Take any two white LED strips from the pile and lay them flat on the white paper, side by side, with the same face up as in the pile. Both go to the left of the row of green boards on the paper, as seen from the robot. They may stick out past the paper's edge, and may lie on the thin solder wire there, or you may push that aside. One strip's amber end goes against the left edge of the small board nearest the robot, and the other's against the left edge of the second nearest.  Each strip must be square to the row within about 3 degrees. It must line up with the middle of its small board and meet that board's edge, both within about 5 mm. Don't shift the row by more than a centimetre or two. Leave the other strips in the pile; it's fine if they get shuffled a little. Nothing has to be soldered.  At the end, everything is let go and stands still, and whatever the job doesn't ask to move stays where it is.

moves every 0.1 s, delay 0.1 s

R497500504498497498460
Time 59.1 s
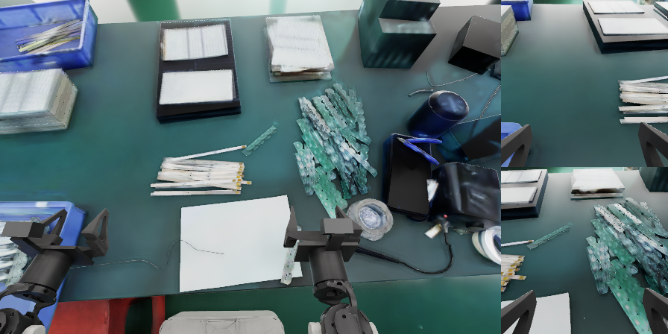C565 R534622282500535594600499500089e529614123 L414624281504535594600497497089e417613122

R494498509497494496460 L498501500
R489497517496488493460 L498502500
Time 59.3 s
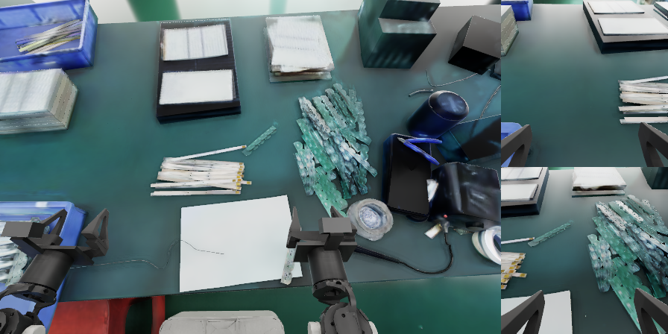C565 R532623283497537593600498504054e532614125 L414624281504535594600497497089e417613122

R489497522495485491471
R489497524494485490487
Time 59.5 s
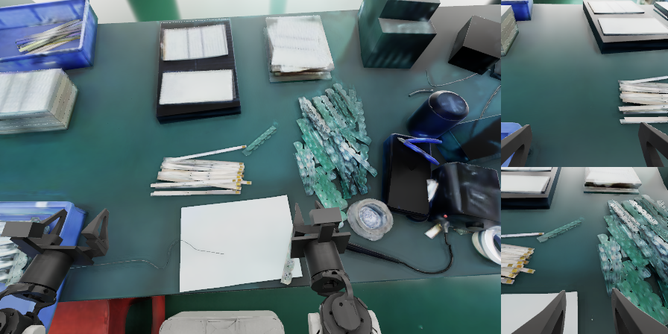C565 R528624287489542590599493515028e539616130 L414624281504535594600497497089e417613122

R489496525494485490500
R487496525494484490500
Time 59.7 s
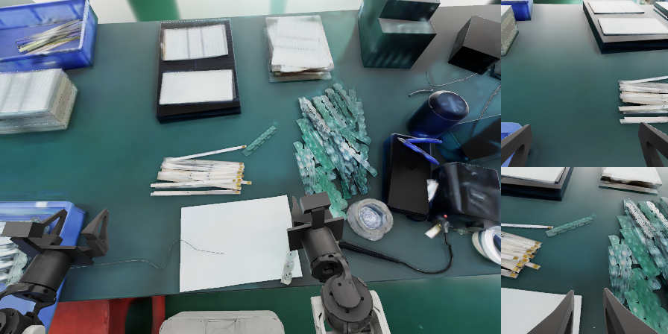C565 R526624290484546587597489523024e545616136 L414624281504535594600497497089e417613122

R489496526495485490500
R491496526495485490500
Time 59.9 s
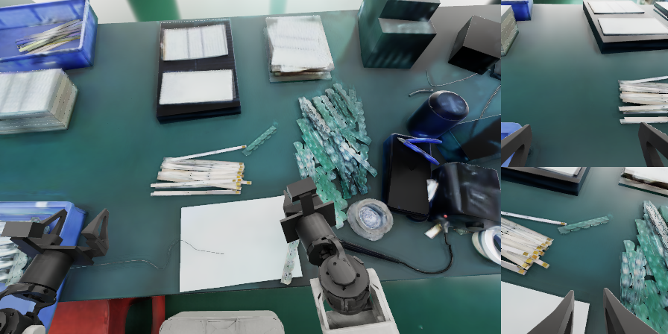C565 R522625294477552582592485535024e553617144 L414624281504535594600497497089e417613122

R490496525494485490500
R491496526494485489500
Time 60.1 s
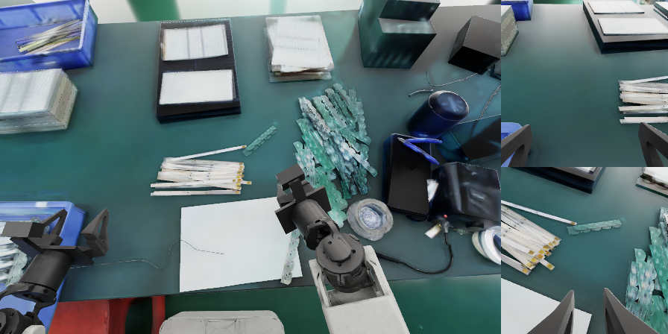C565 R518625298471557577587482546024e561616154 L414624281504535594600497497089e417613122

R493494527495485489500
R492494527495485489500
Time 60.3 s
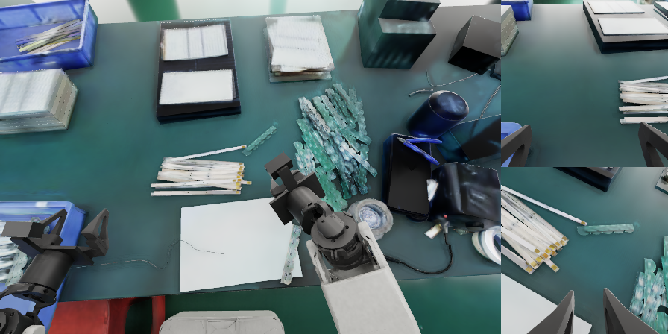C565 R515626302466563570580479557024e569614164 L414624281504535594600497497089e417613122

R492495528495485489500
R491495529494484489500e530475563
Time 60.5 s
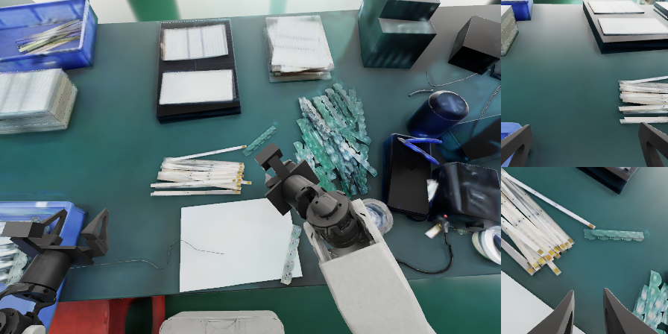C565 R511626306463569562570477567024e575610176 L414624281504535594600497497089e417613122

R490495530493483489500e527471567
R490495532493482488500e523468571
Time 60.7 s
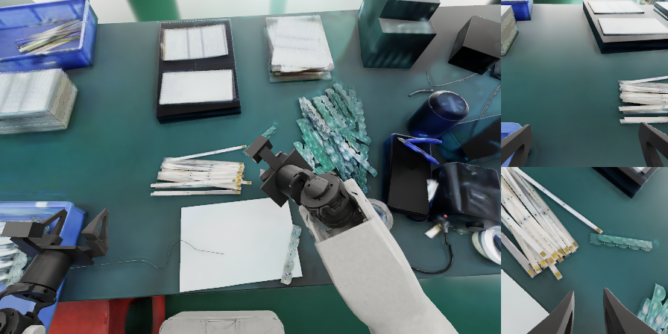C565 R509627309461572557564477573024e578608182 L414624281504535594600497497089e417613122

R489494535492480487500e518464575
R488495537491478486500e513461579
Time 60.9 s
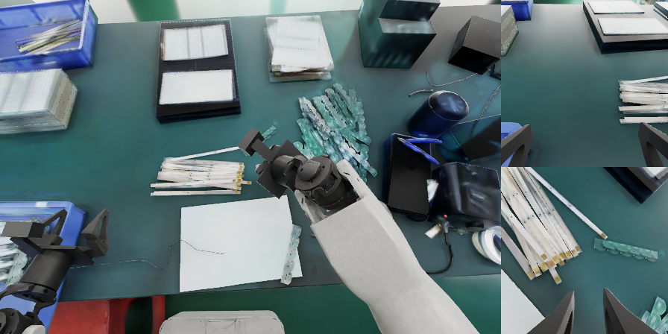C565 R506627312460576551557477579024e581604191 L414624281504535594600497497089e417613122

R487495539491477485500e507458583
R485496541490475484500e500456586
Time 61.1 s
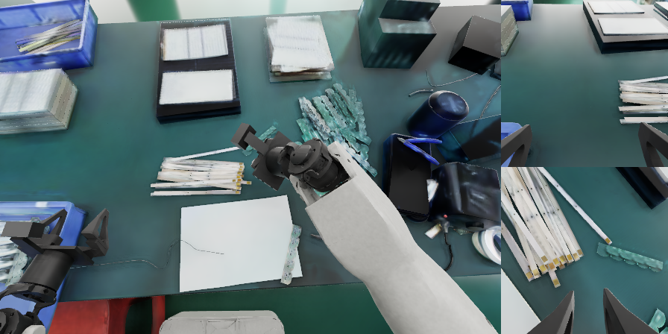C565 R503628315459581543547478586024e582600201 L414624281504535594600497497089e417613122

R484497543489474483500e492453589
R484499545488472482500e484452591
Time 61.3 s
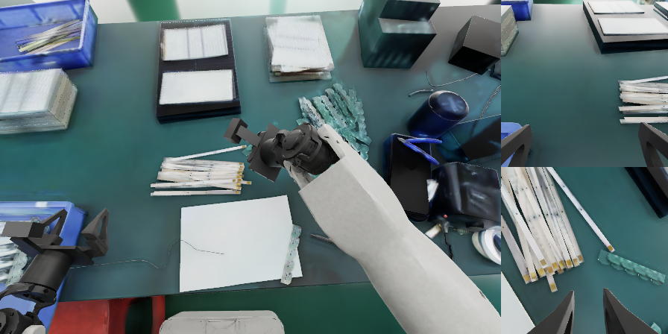C565 R501629318459583538540479589024e582598207 L414624281504535594600497497089e417613122

R483500547487471481500e476451592
R482503549487470480500e467451592
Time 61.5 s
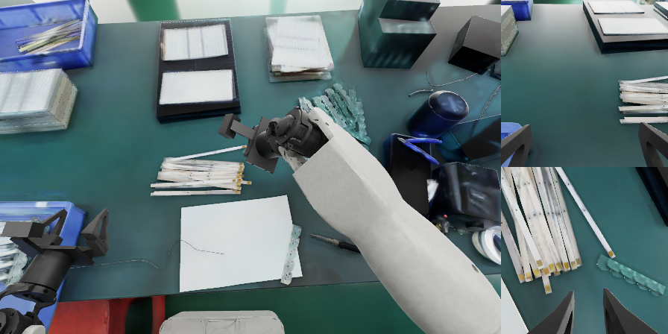C565 R499630321461587531531480593024e581594214 L414624281504535594600497497089e417613122

R480505548486468479500e457450591
R482509548486467478500e450451588
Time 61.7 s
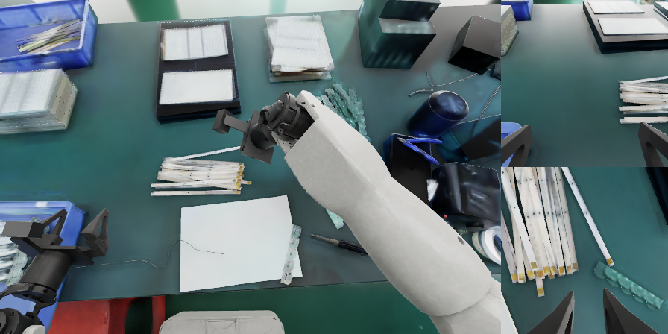C565 R496631324462590524521483596024e578590222 L414624281504535594600497497089e417613122

R484512547486467478500e442453584
R487519542487469479500e440459574
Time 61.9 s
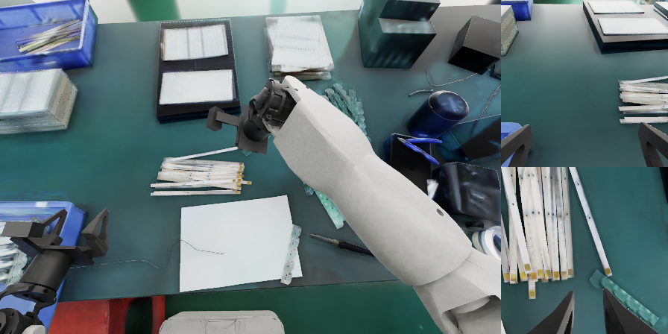C565 R494634328466593515508487599024e573587230 L414624281504535594600497497089e417613122

R491523536488473481500e442465562
R494520529491478485500e450472547
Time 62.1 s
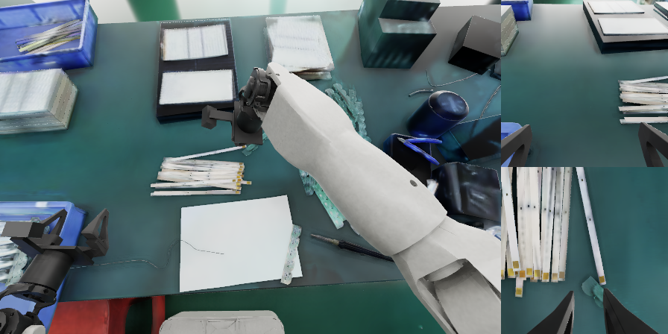C565 R492638332472596505494493600024e567583239 L414624281504535594600497497089e417613122

R496516521495486490500e464483530
R497509513499496497500e481494512
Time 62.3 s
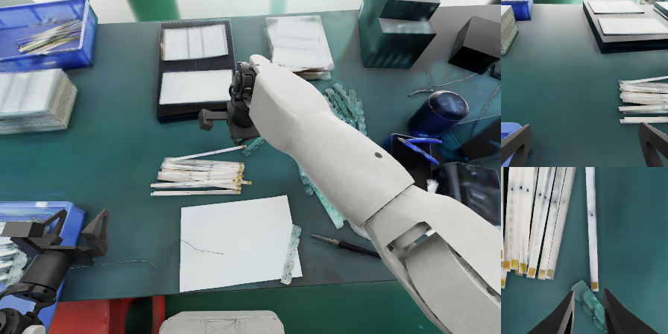C565 R491643336481598496480500598024e559579246 L414624281504535594600497497089e417613122

R498508503
R505511501
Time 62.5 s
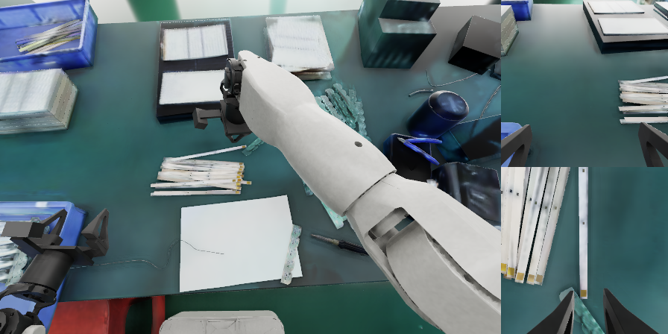C565 R488644338483598495477501597024e554578249 L414624281504535594600497497089e417613122

R504510500
R502508500
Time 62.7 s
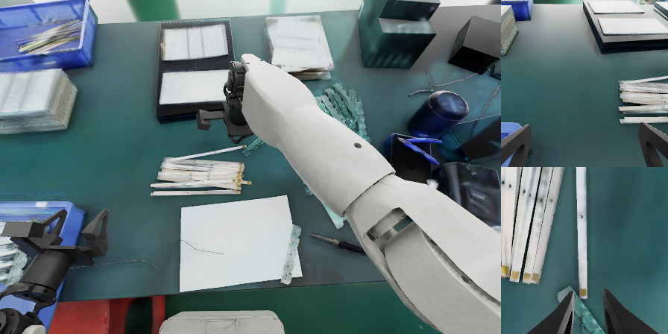C565 R490646338483599495478501598024e554578248 L414624281504535594600497497089e417613122

R502508500
R500508500
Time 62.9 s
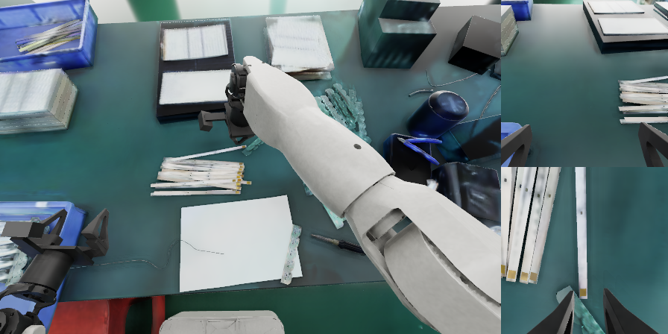C565 R491648338483599495479501598024e554579248 L414624281504535594600497497089e417613122

R500508500
R500505500
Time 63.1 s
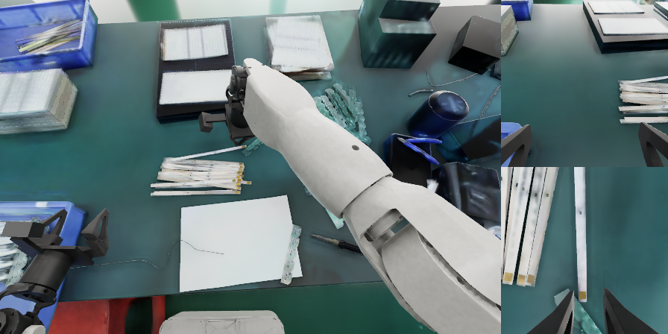C565 R490649338483598495479501598024e553579248 L414624281504535594600497497089e417613122

hold
hold
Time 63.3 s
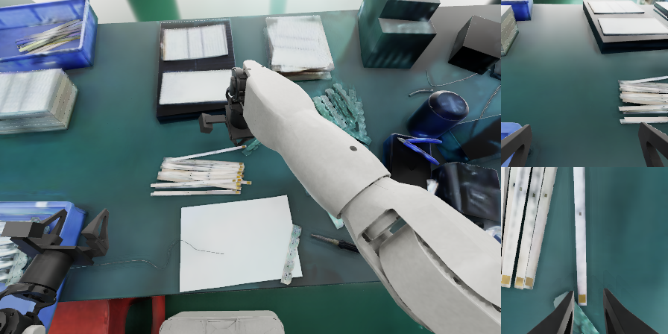C565 R490650338483598495479501598024e553579248 L414624281504535594600497497089e417613122

hold
R501505497
R500509495
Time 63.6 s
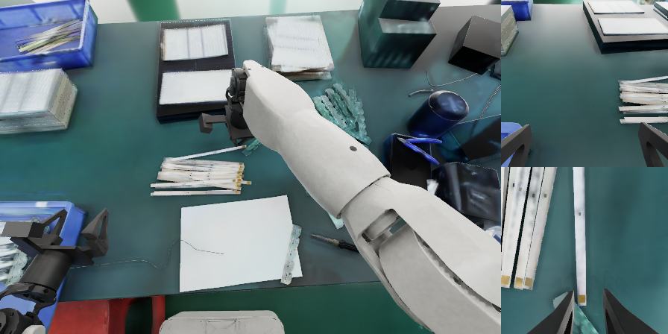C565 R490650338483598496479501598024e553579248 L414624281504535594600497497089e417613122

R500509494
R500508496
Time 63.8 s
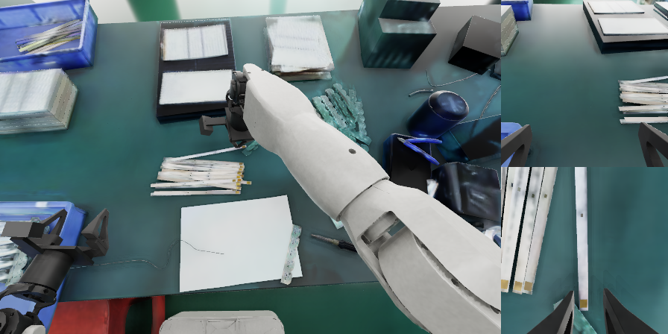C565 R490652337483598495479501598024e553580247 L414624281504535594600497497089e417613122

R500507498
R500507498501501500500
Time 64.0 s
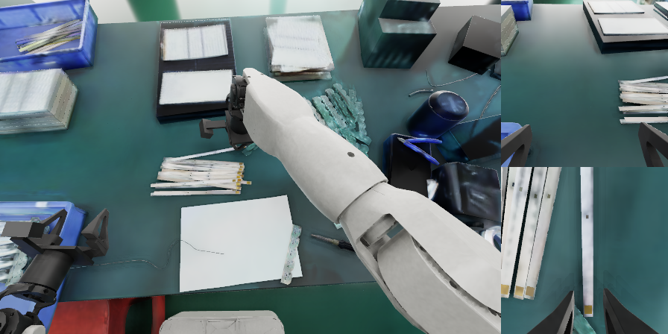C565 R490654337483598495479501598024e553581247 L414624281504535594600497497089e417613122

R500506498
R500506498
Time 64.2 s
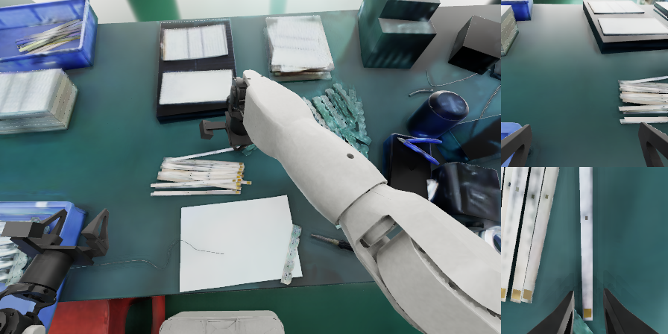C565 R490655336483598496479500598024e553581246 L414624281504535594600497497089e417613122

R501505499
R501504500
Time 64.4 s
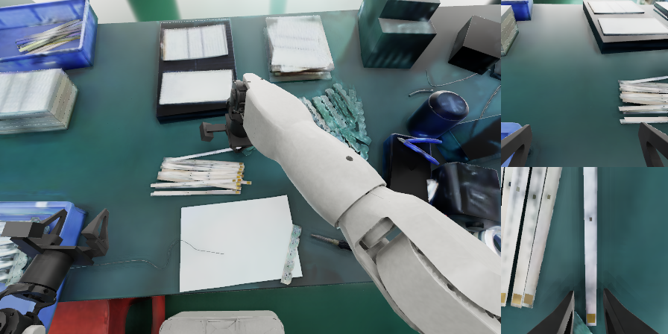C565 R490656336483598496479500598024e553582246 L414624281504535594600497497089e417613122

R501504500
R500502500
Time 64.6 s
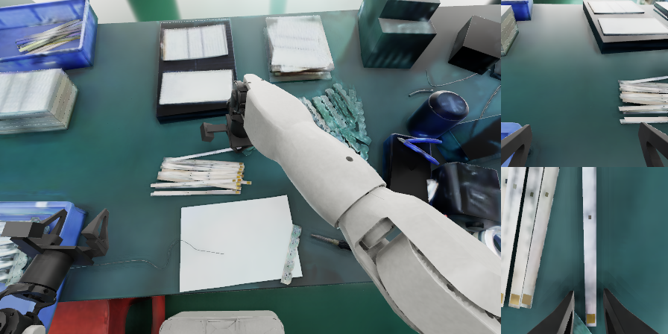C565 R490656336483598496479500598024e553582246 L414624281504535594600497497089e417613122

R500502500
R500502500
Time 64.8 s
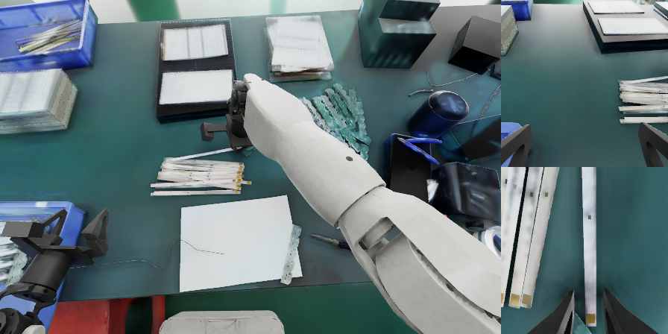C565 R490656336483598496480501598024e553582246 L414624281504535594600497497089e417613122

R500502500
R500502500
R500502500
R500502500
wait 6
R500500500
R500499500
R500499500500500500495
R500499500500500500495
R500499500500500500494
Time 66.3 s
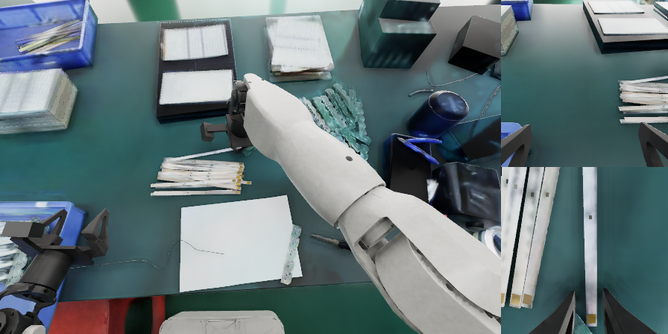C565 R490656336483598495479501598021e553582246 L414624281504535594600497497089e417613122

R500499501501500500494
R500499502501500500494
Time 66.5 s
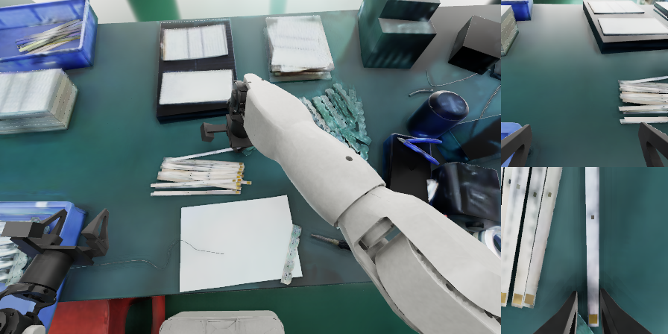C565 R490656336483598495479501598017e553582246 L414624281504535594600497497089e417613122

R500499502501500500494
R500499501500500500495
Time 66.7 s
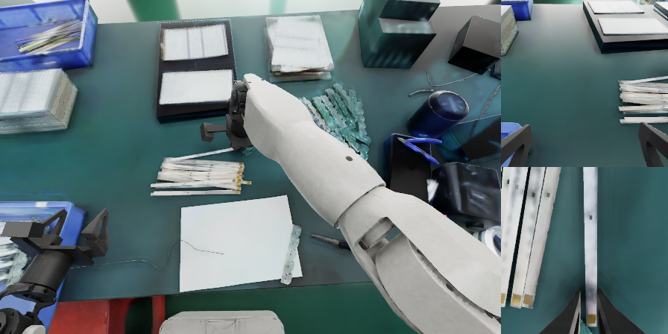C565 R490656336483598495479501598012e553582246 L414624281504535594600497497089e417613122

R500499501500500500495
R500500500500500500495
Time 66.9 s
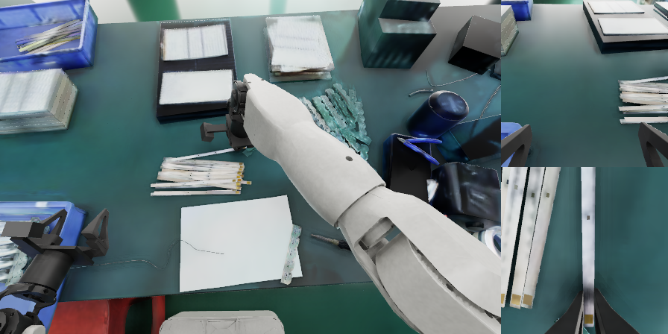C565 R490656336483598496479501598008e553582246 L414624281504535594600497497089e417613122

R500500500500500500495
R500500500500500500495
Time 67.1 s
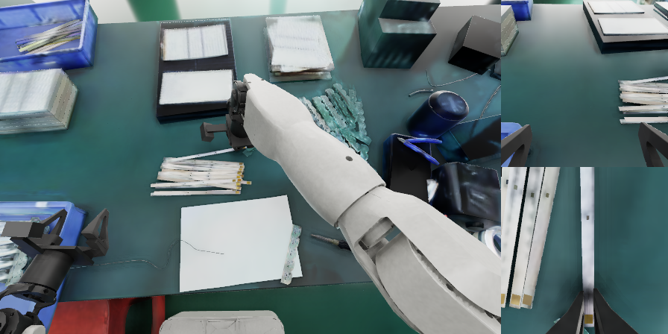C565 R490656336483598496479501598008e553582246 L414624281504535594600497497089e417613122

R500499500500500500495
R500496500500500500507
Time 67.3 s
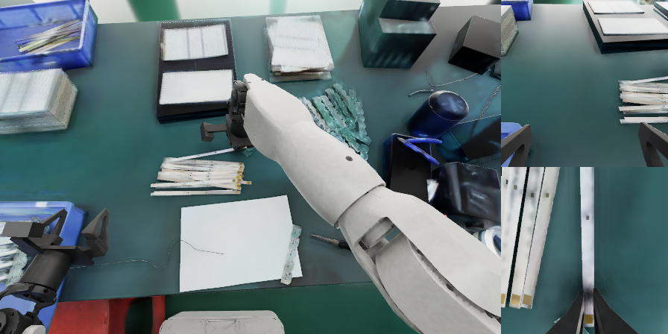C565 R490656336483598496479501598008e553582246 L414624281504535594600497497089e417613122

R500493500
R500486499
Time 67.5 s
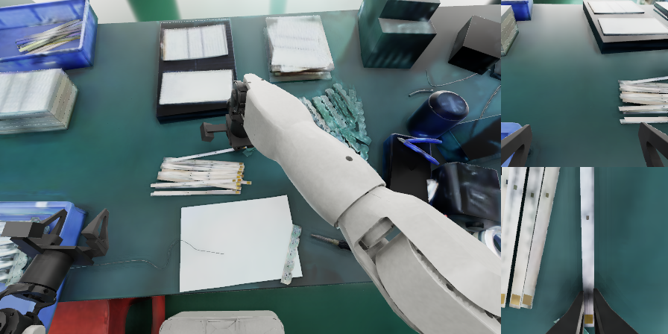C565 R490656336482598496479500598008e553582246 L414624281504535594600497497089e417613122

R500479499
R503472498500501500500
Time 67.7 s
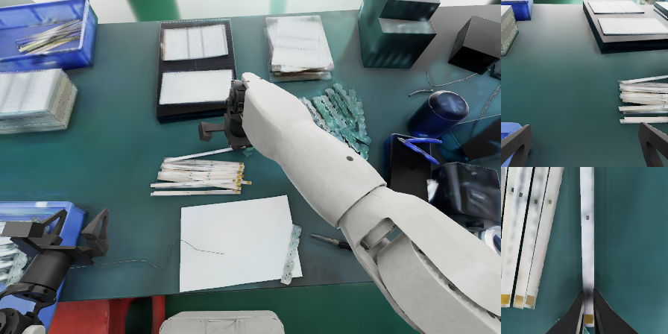C565 R489654336483598496479500598008e554581246 L414624281504535594600497497089e417613122

R504468495500503500500
R508474482501506500500
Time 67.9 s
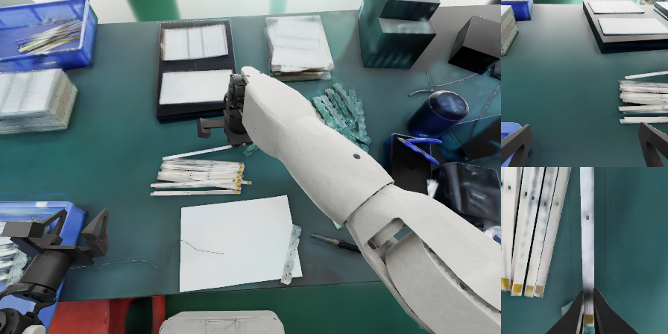C565 R489647335483598497481500598008e557580246 L414624281504535594600497497089e417613122

R512483471502508499500
R514492465501508499500
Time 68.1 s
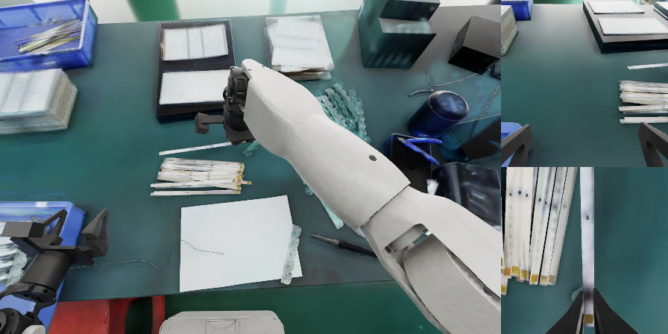C565 R490642332482598500485498599008e562580244 L414624281504535594600497497089e417613122

R515501461500507500500
R514501462501508500500
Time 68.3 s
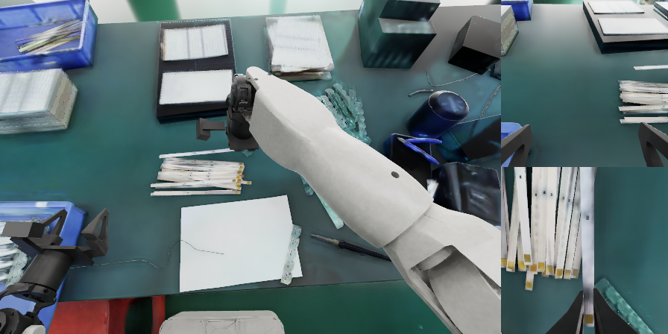C565 R492641325483599502491497600008e568581239 L414624281504535594600497497089e417613122

R513500462501508500500
R513499463501508500500
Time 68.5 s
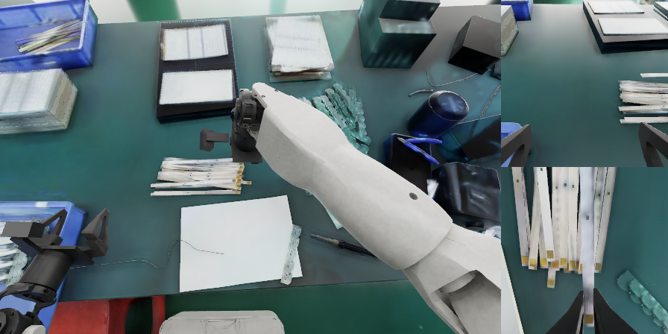C565 R495641317483598505498495600008e576583233 L414624281504535594600497497089e417613122

R512499461501508500500
R512500462501508500500e519513466
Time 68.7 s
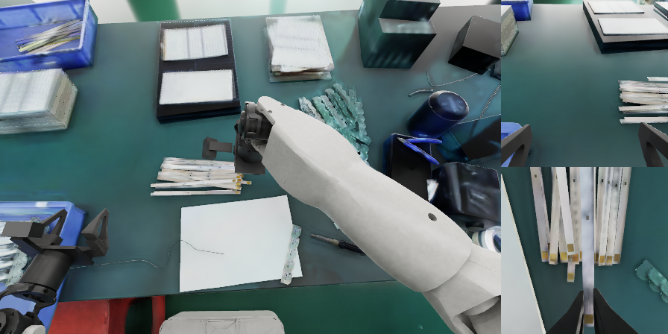C565 R497641312484598507503494600008e579584229 L414624281504535594600497497089e417613122

R512501461501508500500e517515464
R512503459500508500500
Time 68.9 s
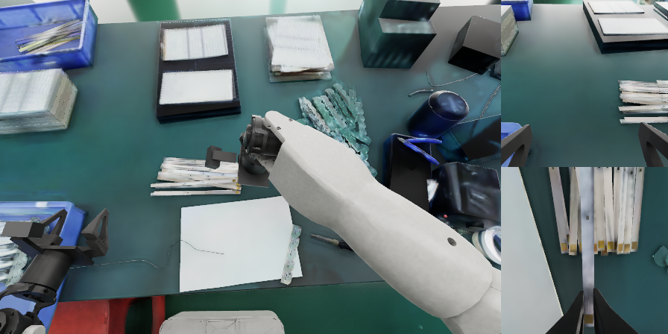C565 R500639305484598512512490599008e584587221 L414624281504535594600497497089e417613122

R509503457499507500500
R512501460500508500500
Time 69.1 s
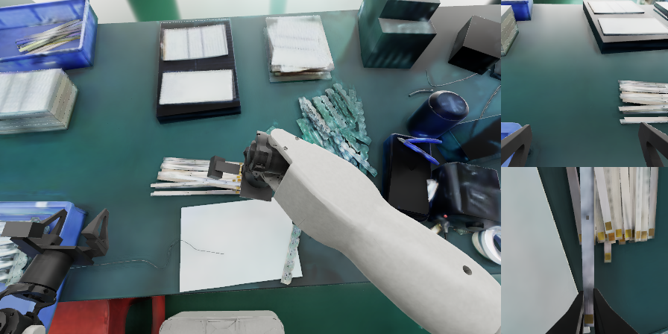C565 R501640299485598512514491599008e586589216 L414624281504535594600497497089e417613122

R511500458502510500500e472555428
R508502447501511501500e466557418
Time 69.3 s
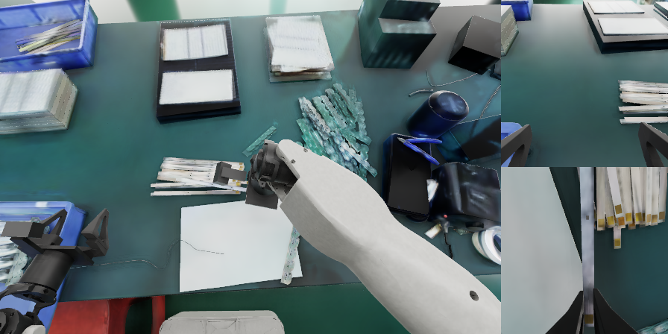C565 R505638297486598515519488598008e585595208 L414624281504535594600497497089e417613122

R511503436500511501500e469553410
R517504431500511501500e474545406
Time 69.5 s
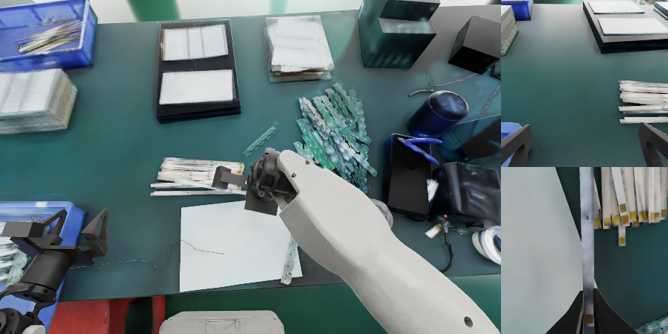C565 R504639293486598515520488597008e583599203 L414624281504535594600497497089e417613122

R521502428500510500500e480537405
R524501425500509500500e488528405
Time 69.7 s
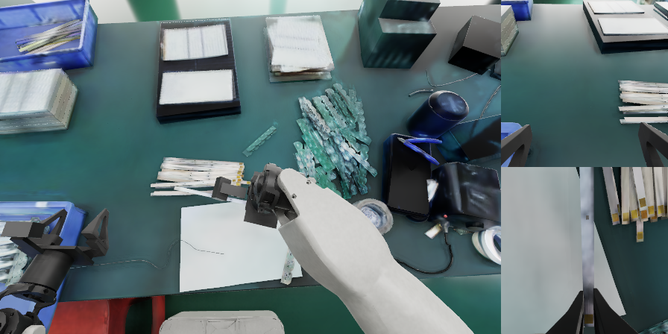C565 R505639287486598516522487597008e580603196 L414624281504535594600497497089e417613122

R524502424499507500500e492520407
R523503426498506500500e495515412
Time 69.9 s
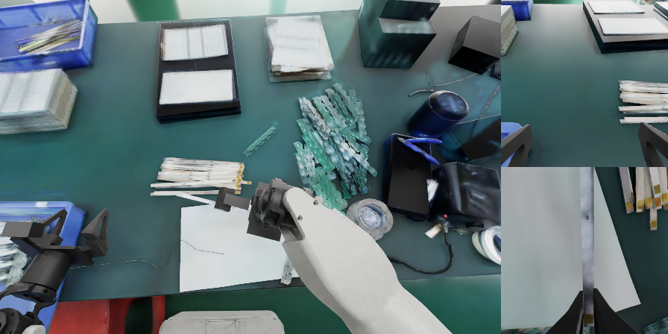C565 R507639279486597517525487596008e579607185 L414624281504535594600497497089e417613122

R521503435498504500500e495511422
R517507444498503500500e491509431
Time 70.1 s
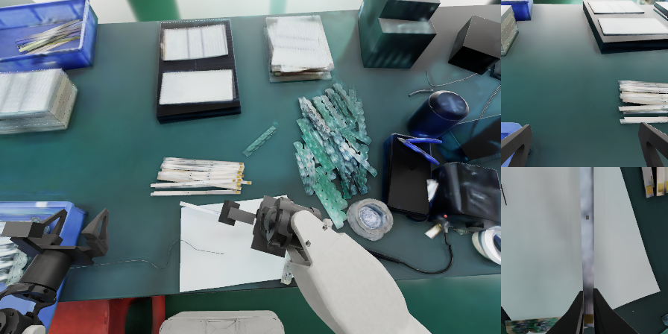C565 R509639274486598517527487595008e578608179 L414624281504535594600497497089e417613122

R512511454e488508441
R508513464e485508452
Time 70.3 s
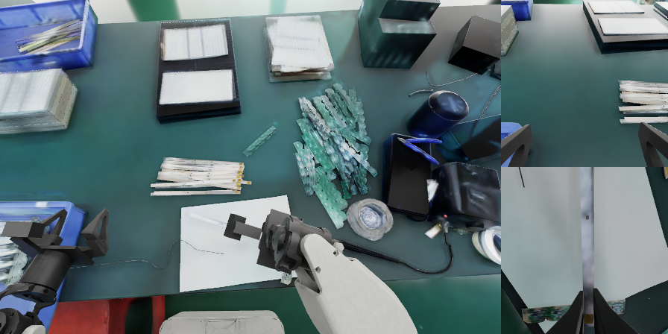C565 R512640266487598518529486595008e577610168 L414624281504535594600497497089e417613122

R503512474e485507465
R498510486
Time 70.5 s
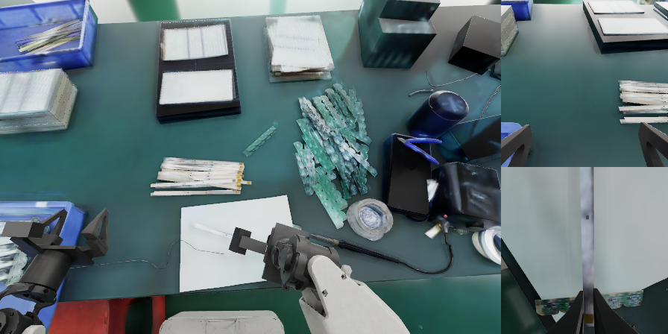C565 R514642262487598517529487595008e575611162 L414624281504535594600497497089e417613122

R498506496
R500506499e484507491
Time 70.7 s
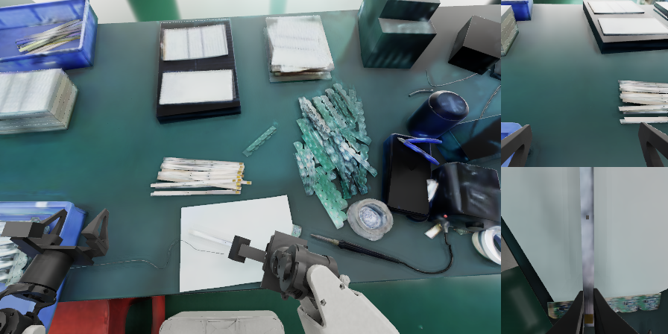C565 R513644259486598516529488595008e573612158 L414624281504535594600497497089e417613122

R500505499e481508490
R497507497
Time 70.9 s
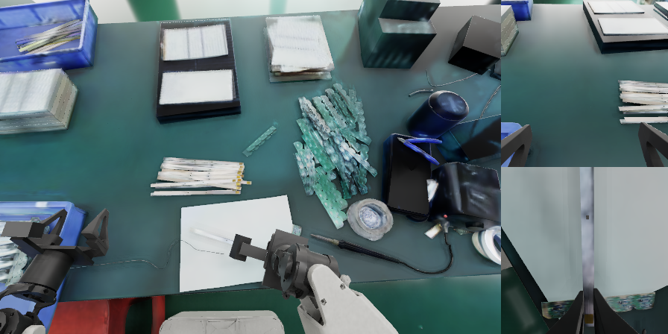C565 R514645261488597519530485594008e569613157 L414624281504535594600497497089e417613122

R496506495
R500503497
